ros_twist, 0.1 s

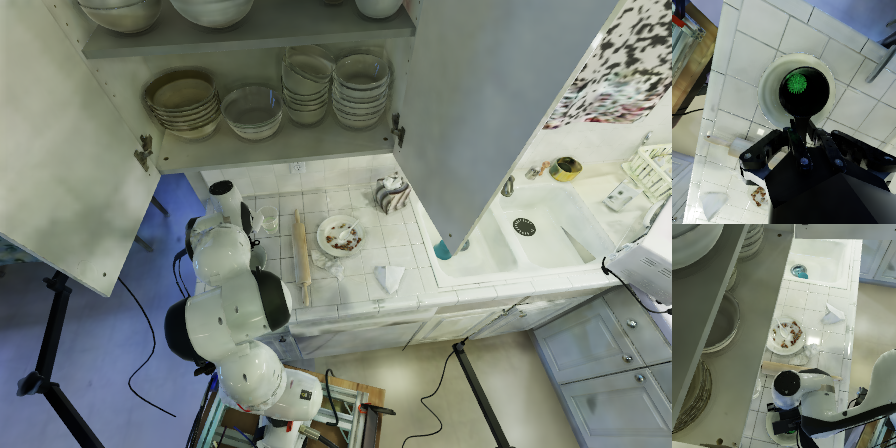R 457 263 139, 0 0 -100, 75 66 0, 21. Camera -55 -175 1165, 55 11 -83, 20 -98 0

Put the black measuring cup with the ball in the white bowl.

twist: {linear: {x: 0.003, y: -0.001, z: -0.115}, angular: {x: 0.00, y: 0.00, z: 0.00}}
gripper: {position: 0.000}
